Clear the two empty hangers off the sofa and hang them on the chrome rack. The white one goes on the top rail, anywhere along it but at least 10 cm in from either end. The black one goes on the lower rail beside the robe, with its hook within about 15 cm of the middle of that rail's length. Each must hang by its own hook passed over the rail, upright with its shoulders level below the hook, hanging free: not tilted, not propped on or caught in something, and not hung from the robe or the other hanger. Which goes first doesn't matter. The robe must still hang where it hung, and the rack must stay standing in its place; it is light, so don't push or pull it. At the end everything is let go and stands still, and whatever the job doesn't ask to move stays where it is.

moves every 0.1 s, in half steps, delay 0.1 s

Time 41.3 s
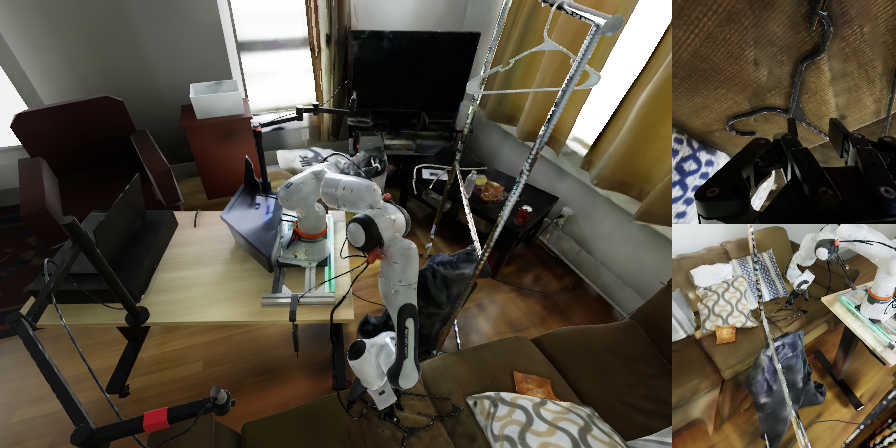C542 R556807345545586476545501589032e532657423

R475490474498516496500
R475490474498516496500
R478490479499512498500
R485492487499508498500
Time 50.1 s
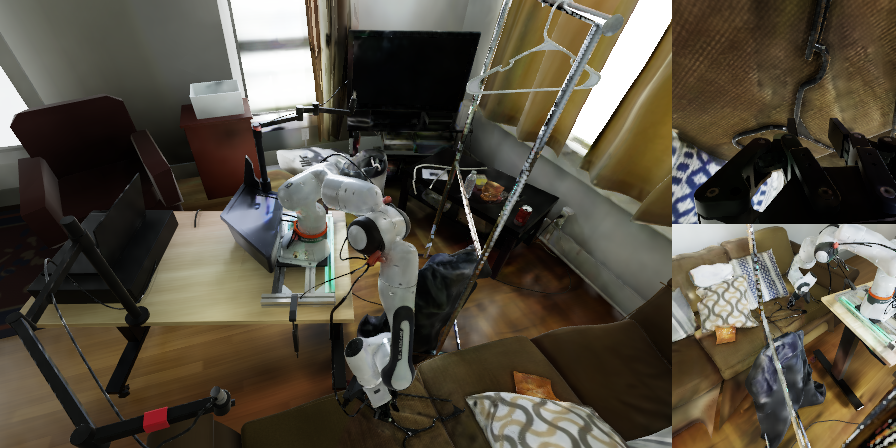C542 R553811345543586472550503587032e533660423

R505538472
R504536479
R502530484
R501528487
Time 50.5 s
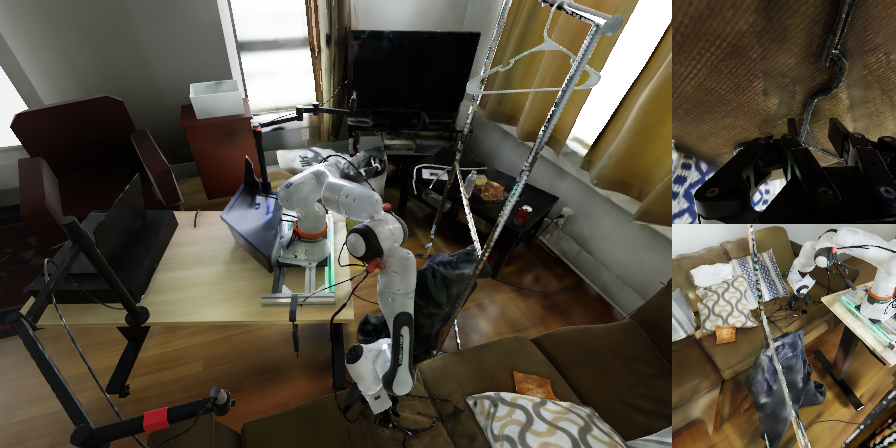C542 R554816343544586472550503587032e532667422

R502522488
R502520488501506497500
R500520489501506497500
R500518489501506497500
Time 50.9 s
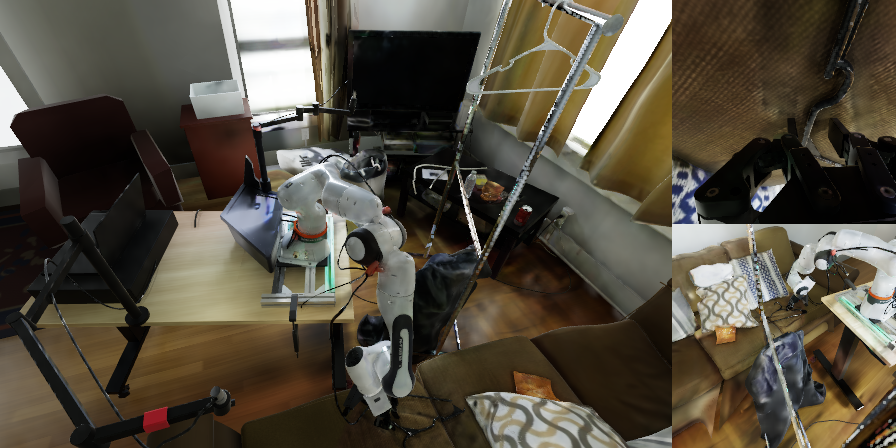C542 R554819343544586472549503587032e531670422

R500516491501506497500
R502512490501506497500
R501512493502506499500
R502512495502506499500
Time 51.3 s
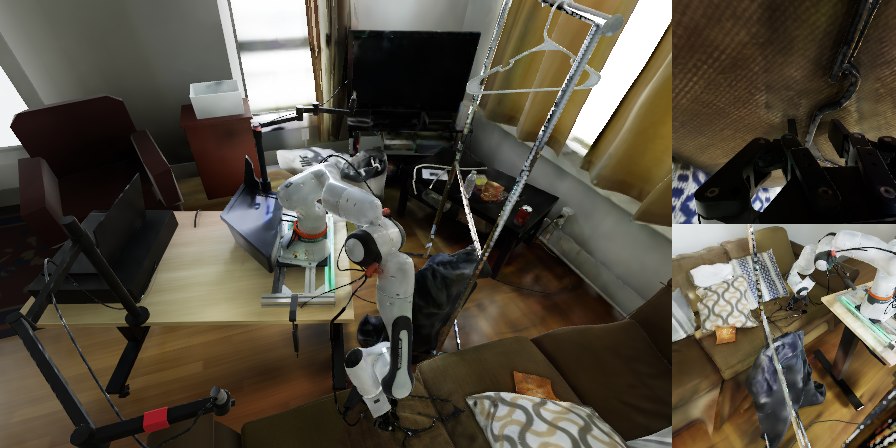C542 R554820342544585472549503587032e531671422

R500512496502506499500
R500512496502506499500
R498512496
R497512499
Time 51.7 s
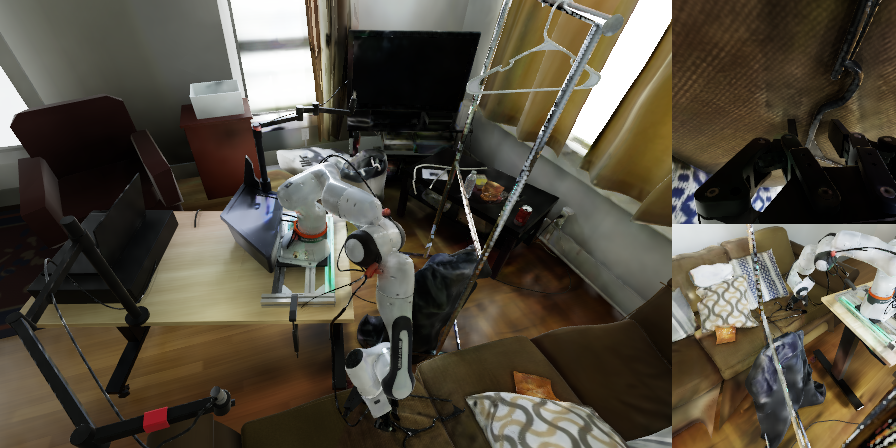C542 R554820342544585472550503587032e531671422

R497512499
R496512502
R496512502
R494512502
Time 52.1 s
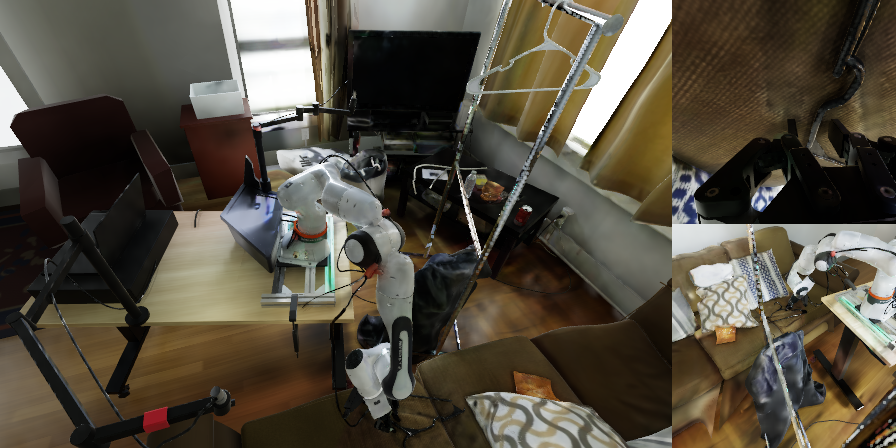C542 R555820341544585472551502586032e531672422

R494512502
R495512504
R495512504
R496514506
R496514506501502502468
R496514506501502502468
R494514507501500502471
R493512509501500502481
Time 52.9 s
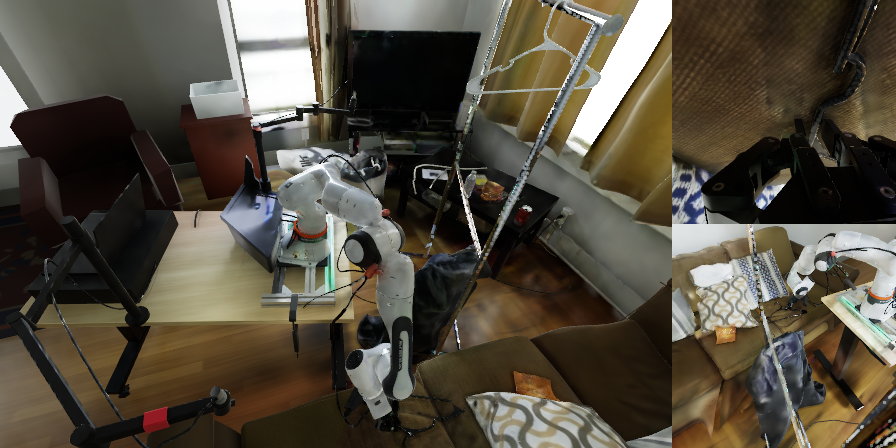C542 R555820341545585471551502586015e531672422

R490506513502500504490e500496500
R490506513502500504494
R490506513502500504494
R490506513502500504494
R490506513
R490506513
R490506513
R490506513
R490506513
R490506513
R490506513
R490506513
R490506513
R490506513
R490506513
R490506513
R490506513
R490506513
R490506513
R490506513
R490506513
R493486523
R494468531
R493430544
R494394557
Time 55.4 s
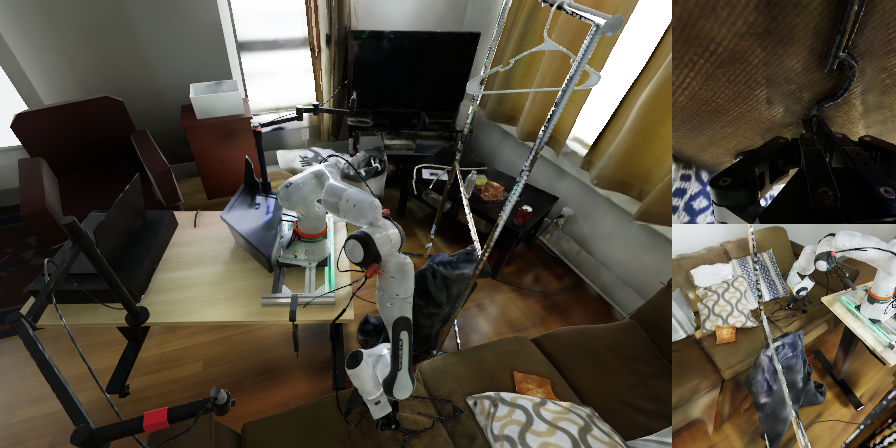C542 R555820341545585472552502586006e531670422

R502350565
R508362553
R508342558
R502352560
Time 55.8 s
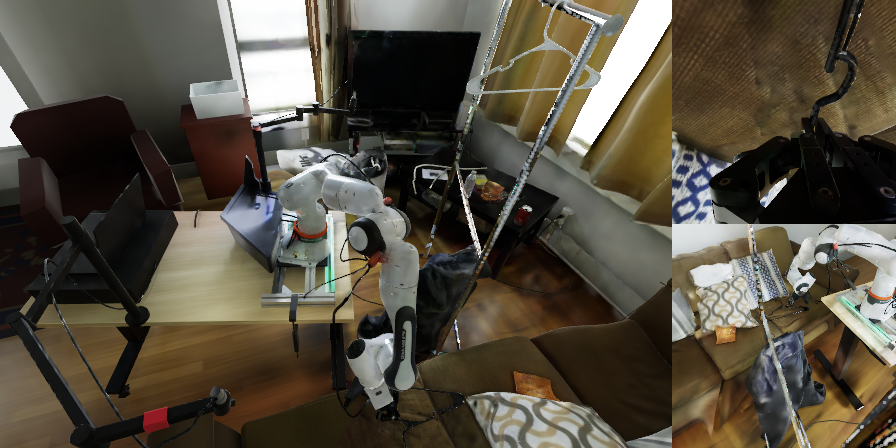C542 R555809345543586472552502585006e533659424

R497360563
R497390554
R496420545
R496444537
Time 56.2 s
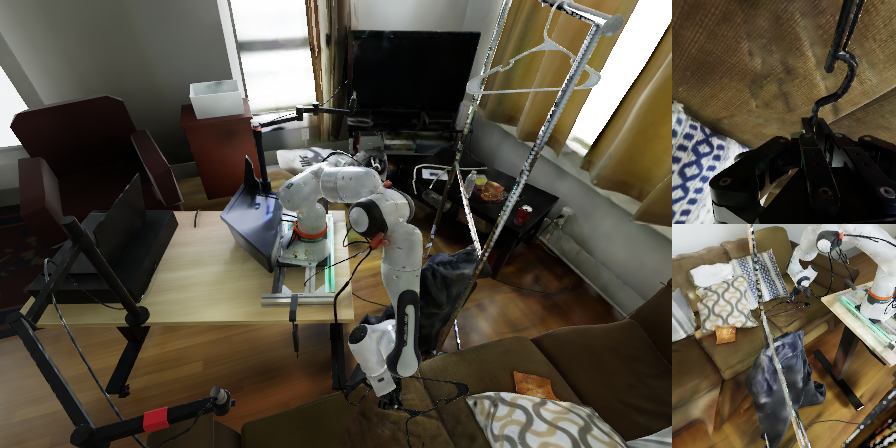C542 R556796349543586472553502585006e534645427

R497460532
R497464528
R500464524
R502464521
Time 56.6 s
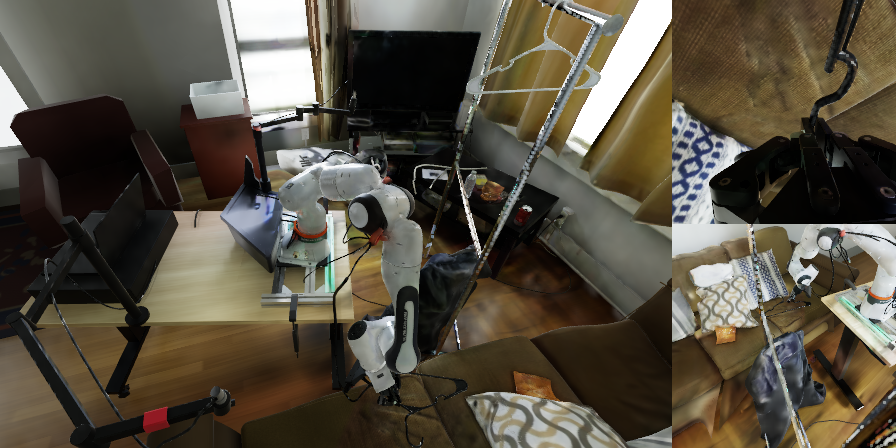C542 R555794351542586472552502585006e533642428

R503470516
R500478511
R498490505
hold
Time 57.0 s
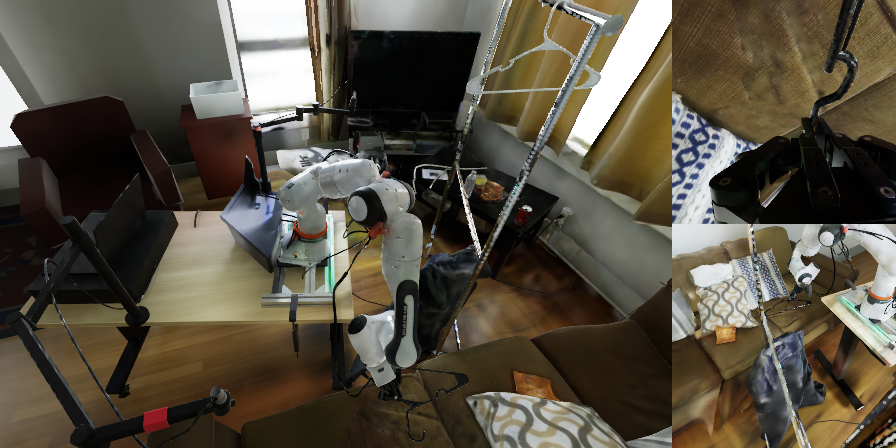C542 R555789354543586472551502586006e533638429

R499506498
R500508496
R502508495
R502506495
R502506495
R501506493
R499506494
R499506494
R499506494
